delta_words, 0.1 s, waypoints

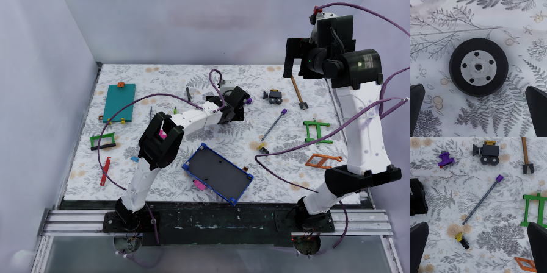R 280 545 546, 1 60 80, 100 0 -1, 91. L 68 875 617, -3 71 71, 100 1 4, 92. Camera 937, -1 86 50, 100 1 0

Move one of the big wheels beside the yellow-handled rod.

R right 1 tipaway 0 L right 2 down 18 away 9 cw 1
